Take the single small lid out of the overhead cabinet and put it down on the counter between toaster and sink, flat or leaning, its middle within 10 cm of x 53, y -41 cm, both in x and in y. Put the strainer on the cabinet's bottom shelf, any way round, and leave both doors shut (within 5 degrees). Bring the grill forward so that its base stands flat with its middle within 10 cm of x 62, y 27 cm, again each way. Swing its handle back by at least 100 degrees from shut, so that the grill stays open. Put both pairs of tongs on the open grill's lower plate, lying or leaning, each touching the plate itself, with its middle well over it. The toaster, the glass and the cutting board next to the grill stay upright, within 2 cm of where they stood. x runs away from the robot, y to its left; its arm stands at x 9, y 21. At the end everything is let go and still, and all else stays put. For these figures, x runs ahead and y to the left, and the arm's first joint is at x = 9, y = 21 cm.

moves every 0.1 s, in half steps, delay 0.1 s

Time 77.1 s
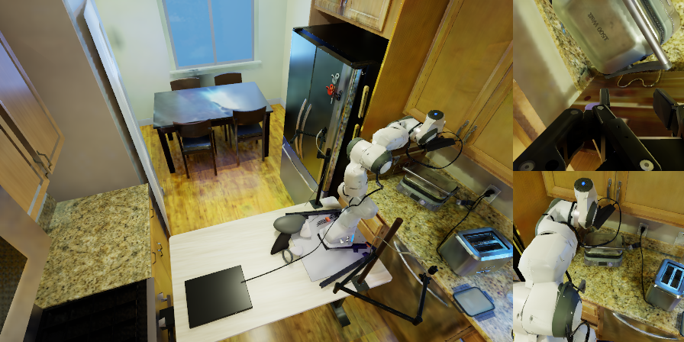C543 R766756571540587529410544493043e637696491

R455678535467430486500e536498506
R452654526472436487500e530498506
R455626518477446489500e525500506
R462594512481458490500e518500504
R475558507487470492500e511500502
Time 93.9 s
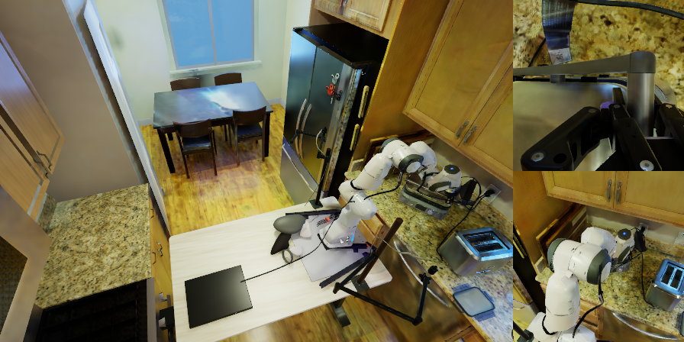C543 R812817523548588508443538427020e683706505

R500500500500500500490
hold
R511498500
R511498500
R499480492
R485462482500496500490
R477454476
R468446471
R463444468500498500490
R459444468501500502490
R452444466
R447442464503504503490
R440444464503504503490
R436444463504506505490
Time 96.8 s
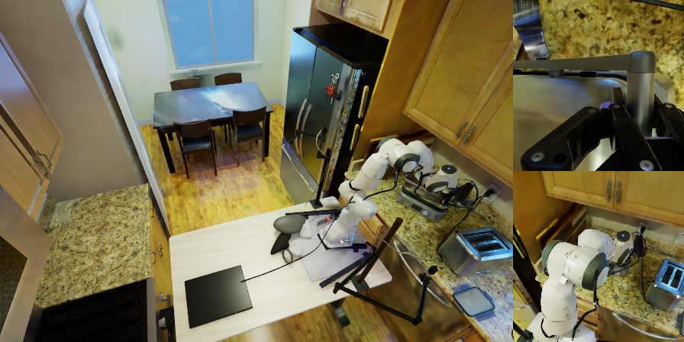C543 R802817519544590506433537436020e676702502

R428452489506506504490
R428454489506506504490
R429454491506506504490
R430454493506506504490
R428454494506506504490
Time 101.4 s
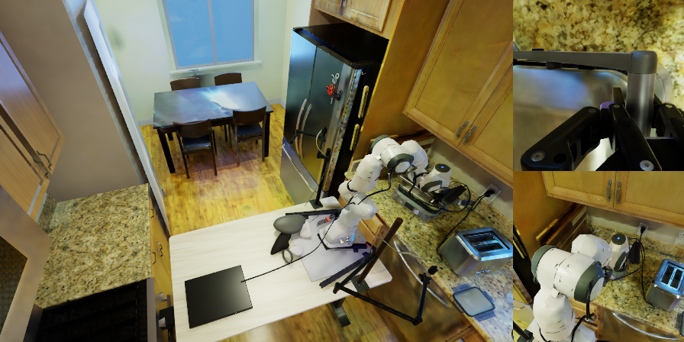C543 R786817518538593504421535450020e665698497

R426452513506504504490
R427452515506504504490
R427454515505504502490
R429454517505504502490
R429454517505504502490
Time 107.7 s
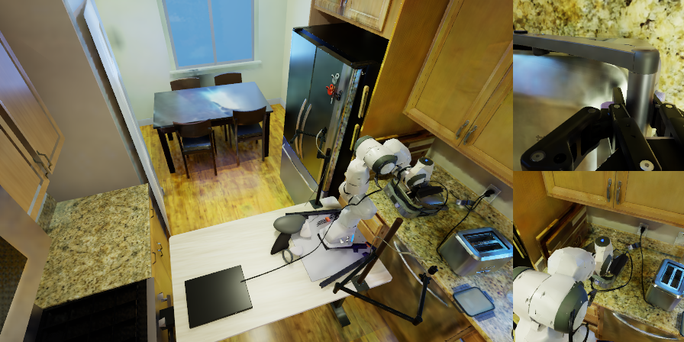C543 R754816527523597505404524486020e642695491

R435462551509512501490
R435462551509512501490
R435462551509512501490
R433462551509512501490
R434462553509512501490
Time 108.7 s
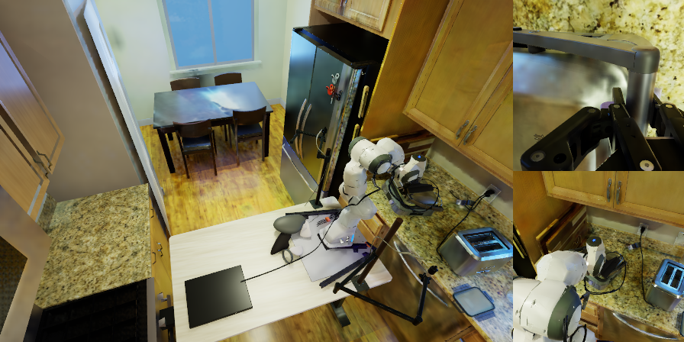C543 R744816533520598505402520500020e636696491

R476472515506504500490
R496482495506502498490
R506492481506502498490
R516500467506502498490
R516500467506502498490
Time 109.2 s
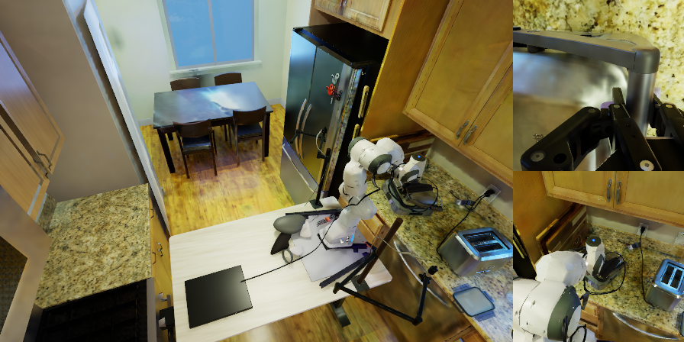C543 R744816534520598506402520500020e636696491

R516500467506502498490
R516500467
R516500467
R516500467
R516500467
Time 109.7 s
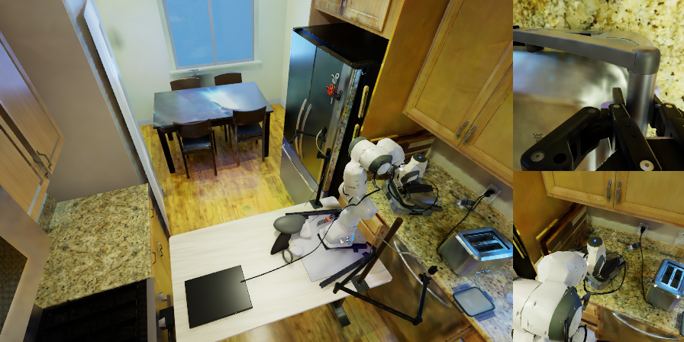C543 R744816534519598508402519500020e636696490

R516500467
R516500467
R516500467
R516500467
R516500467
R516500467
R516500467
R517490483502500495490
R520480502502498493490
R526472501503498490490
R530462502504498488490
R537452502505496483490
R543444502506496481490
R549432502508496476490
R556422503509496471490
R565410503509496467490
R573400504511496464490
R582392503512496462490
R588386503512496457490
R594384503512496457490
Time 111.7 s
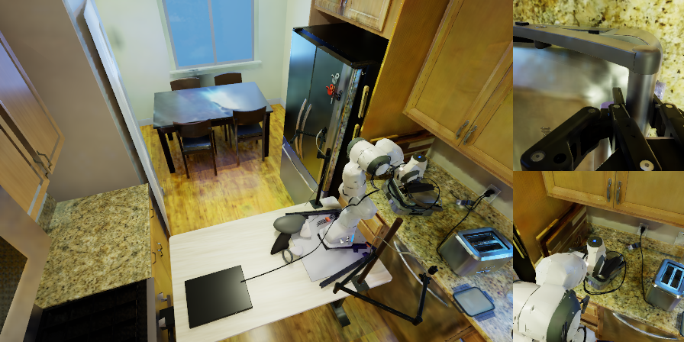C543 R747812534525596510403525499020e634696489

R597384504512496455490
R603386504512496455490
R605388503510496456490
R500500500500500500490
hold
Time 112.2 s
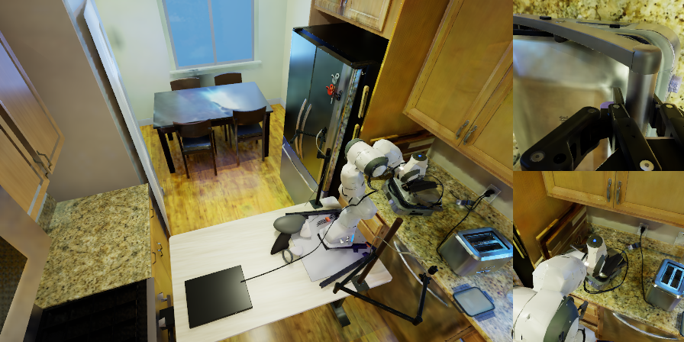C543 R750806534531594513405532499020e631697488

R489510500
R494504500
R503488501
R513472502501502496490
R520460502503502490490
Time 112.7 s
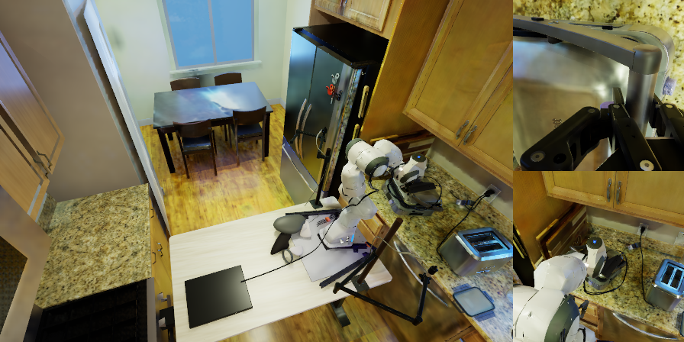C543 R748810534529595512404529499020e632696488

R526452501504502486490
R535442502505502483490
R541434502505502479490
R549424502506502476490
R556414503507500472490
R565406503508500468490
R573396504509500465490
R580394504510500462490
R584394502509498461490
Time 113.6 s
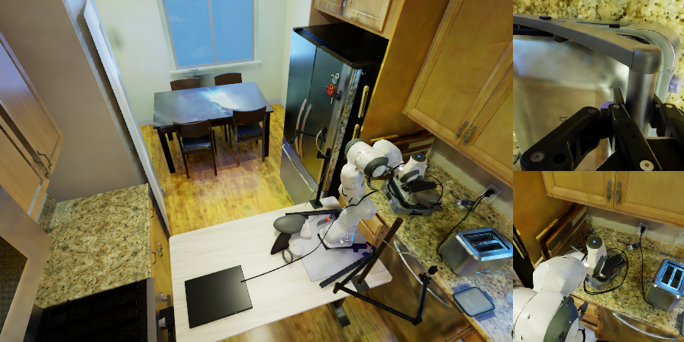C543 R750806534533593513406534499020e630697487

R586396503507498461490
R588400503507498461490
R592402501506498464490
R596404500506498462490
R600406501506498462490
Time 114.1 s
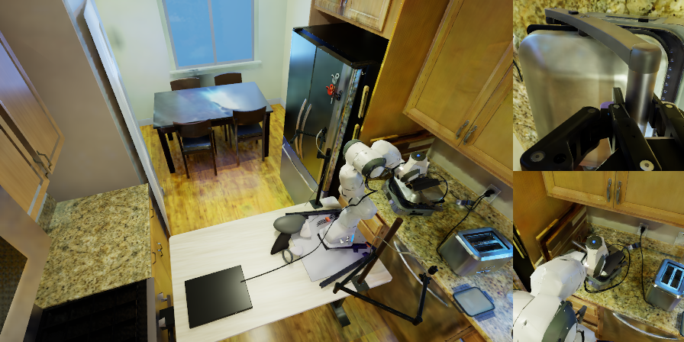C543 R757798534544589516410544500020e629697487

R602408500506498462490
R604414499504498464490
R604420499503498467490
R606424499503498467490
R607428496501498468490
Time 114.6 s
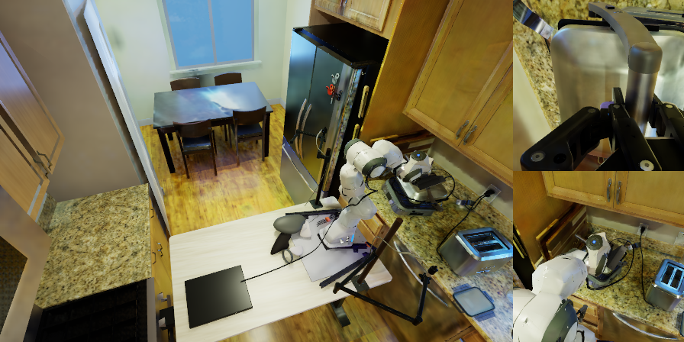C543 R766789535556581519418557500020e631697488

R609434495501498466490
R611438495501500466490
R611444495501500468490
R611450495499500468490
R612456494500500470490
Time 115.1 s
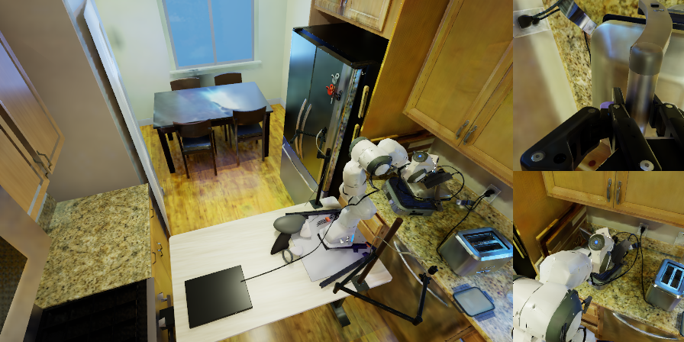C543 R781781535569569521429570500020e640696491

R612460494500500470490
R614466493500500470490
R616472493498500471490
R616476493498502471490
R616478491498502471490
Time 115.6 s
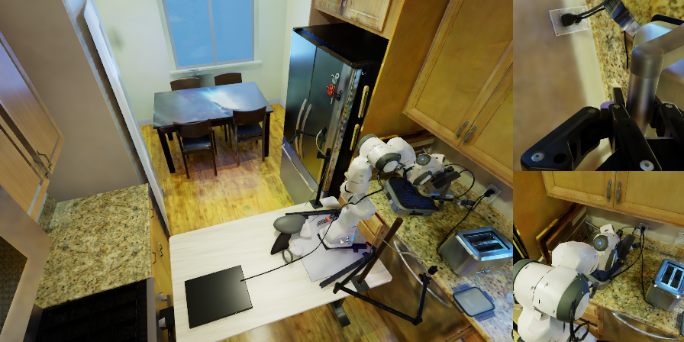C543 R795776536578558521440580500020e651696495

R614484491500502475490
R614488491500502477490
R614494491500502481490
R613498490500502481490
R613504490498504484490
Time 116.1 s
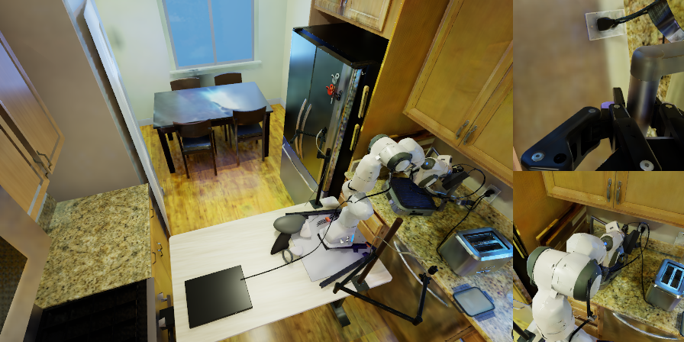C543 R811774536585548521451587500020e667699499

R613510490498504484490
R613516490499504485490
R610524488500504487490
R609532489499504492490
R602536489500506494490
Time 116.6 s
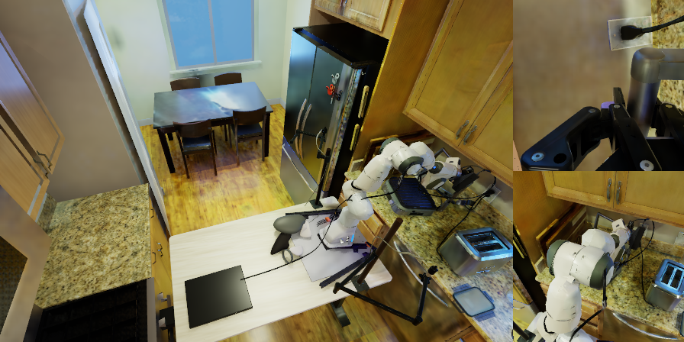C543 R829776536589541520458591499019e683706501

R576532488
R566534489
R555534489
R545530488
R538530488
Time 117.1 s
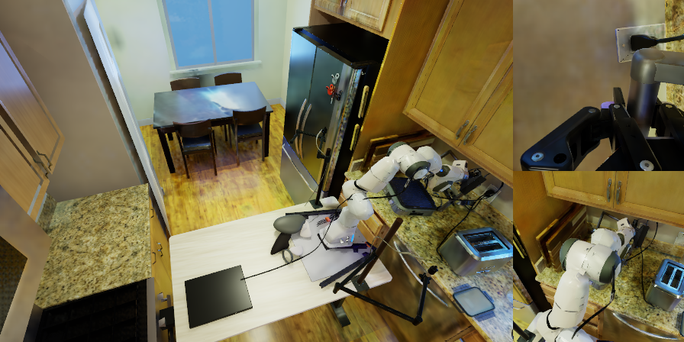C543 R841780536590539520460592499020e694713502

R532528489
R528528488
R521524488
R517524488
R515524488
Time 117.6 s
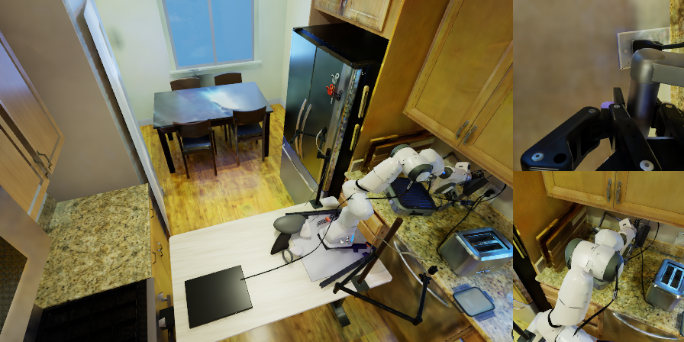C543 R846783536590538519461592500020e699717502

R515524488
R515524488
R509522488
R504518488
R500516487
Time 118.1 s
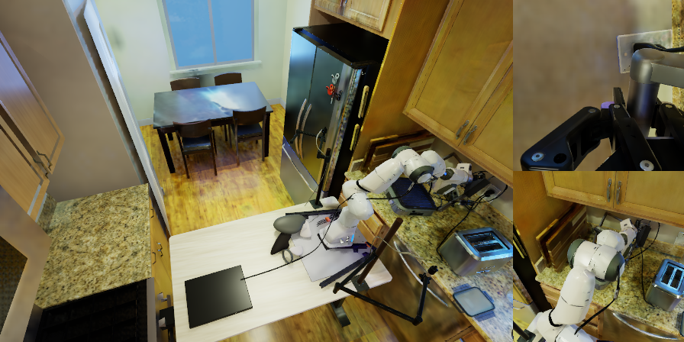C543 R849785536590538519461592500020e701720503

R496514489
R493512487e494496508
R493512487
R492510488
R492510488
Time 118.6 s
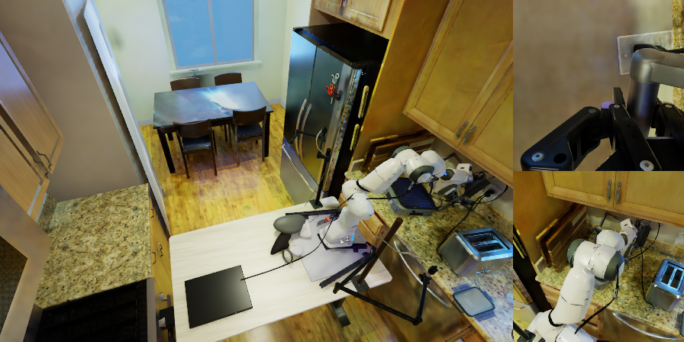C543 R850785535591538519462592499019e702720503

R492510488
R492510488
R492510488
R492510488
R492510488
R492510488
R494500494
R497490497
R494490496499502504514
R492488496499502504514
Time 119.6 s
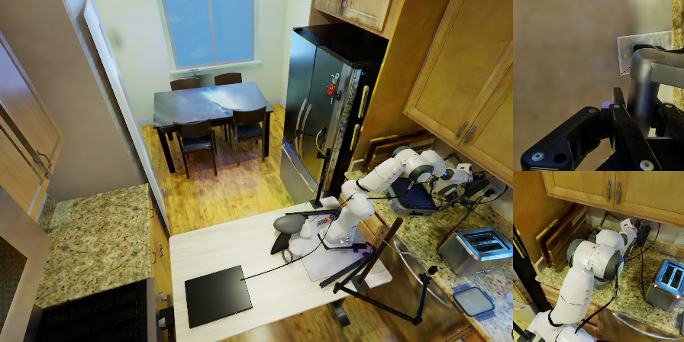C543 R850785535591538519461592499019e702720504

R492488496501502504514
R493486498501502504508
R471472496
R447464493
R419454488
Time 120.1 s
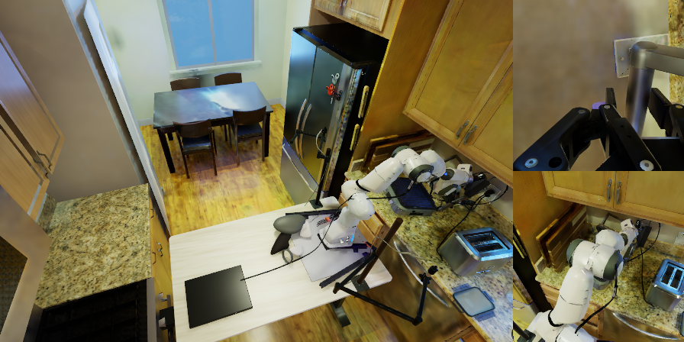C543 R849786534590539518460592499033e699718504

R397448484
R374440479500502506500
R355436475499502509500
R339430472498502513500
R322436472498500518500
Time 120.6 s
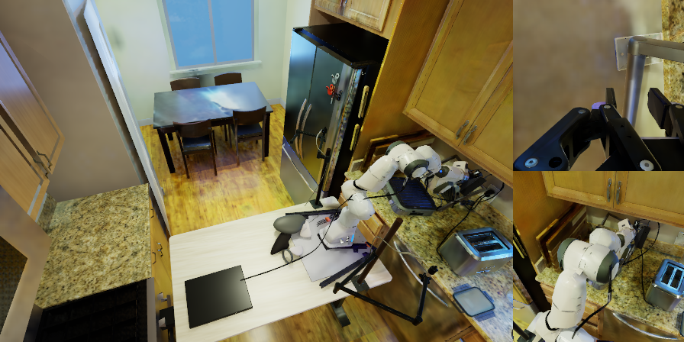C543 R831776531590541517459591500033e683707501

R318438471497500520500
R319438469497500520500
R338444473497500520500
R354452478497498516500
R395466486498498511500
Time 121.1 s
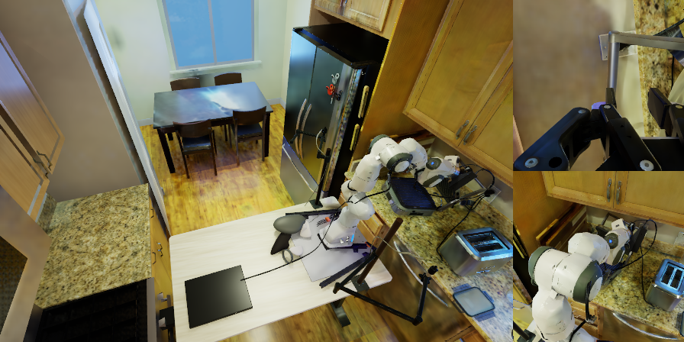C543 R809767526585549516450587499033e661697497

R430480493498498507500
R460490500
R477494502
R484494503
R487490505
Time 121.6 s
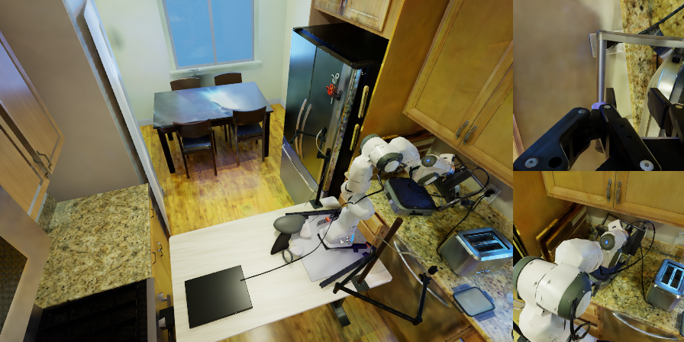C543 R801766525584552516448585498033e650696495

R489488504
R491488503
R492492501
R496498499
hold
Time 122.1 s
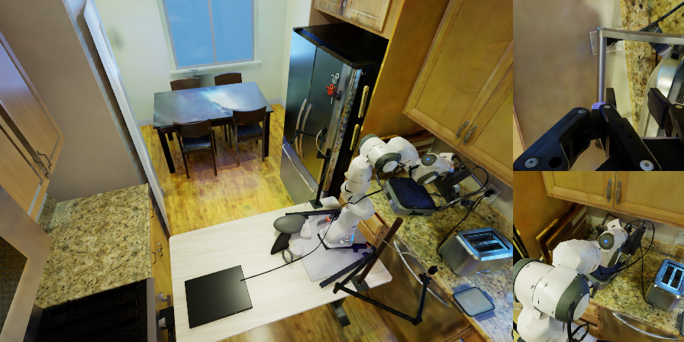C543 R800764525584552517447585498033e648695495

hold
R504502501
R504500501
R504500501
R504500501
R504500501
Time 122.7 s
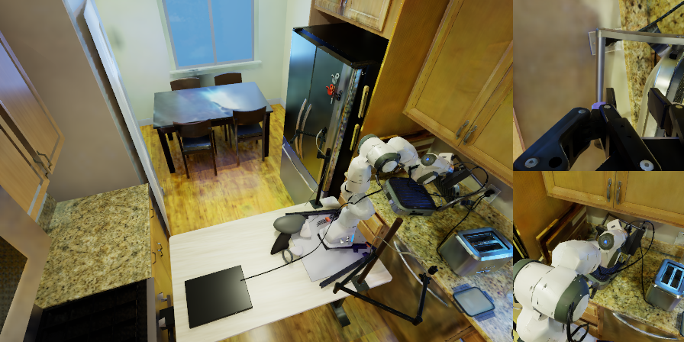C543 R799764525584552516447585498033e647695494

R504500501
R504500501
R502498506503500501500e503500501
R495494515506502504500e493500498
R485486531514502510500e480500497
R468476554526504518500e461500491
R448464580535502526500e443500484
R421452607543498531500e426502476
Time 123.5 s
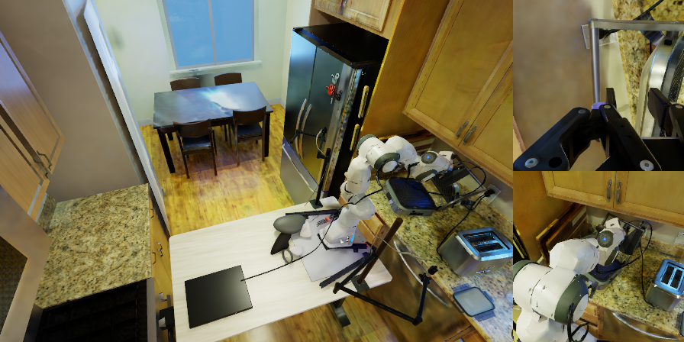C543 R796764532579557521441580507033e644696493

R394442631549492538500e415506464
R365434656556484544500e411510453
R335422680562476548500e410514443
R302408696567468552500e415520433
R354428633548476538500e439516447
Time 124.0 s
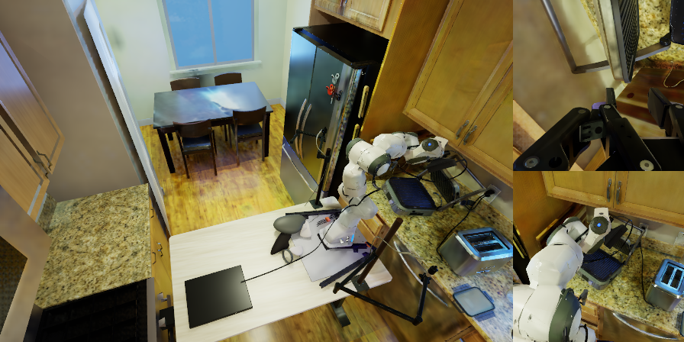C543 R771753564556564552418553522033e631697486

R334414631548470538500e444520444
R305400637552462545500e450524437
R258370654559450551500e452528426
R320394602542464536500e467522442
R311382582542460534500e470526439
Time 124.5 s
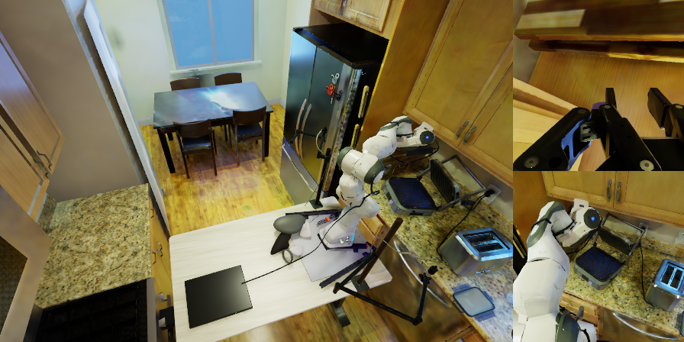C543 R732734594520552583403523508033e622701475

R300374565541456537500e473528437
R281360559543450538500e479528435
R295362537537452533500e485528440
R333386515529462528500e488524449
R394424500518476521500e494516466
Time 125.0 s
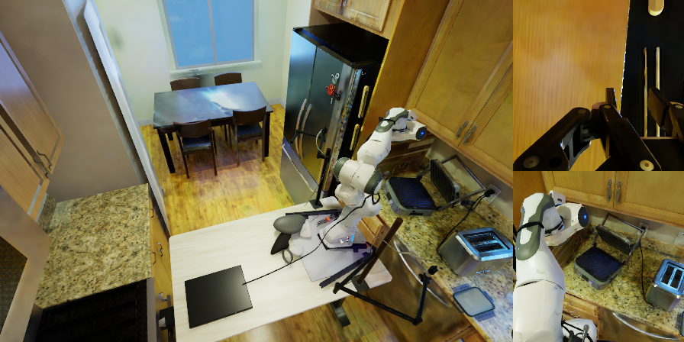C543 R691709606481527594402505479033e617705465

R451464494507488514500e498508484
R490490495501498510500
R509504497496502508500
R514508497496504506500
R514510497496504506500
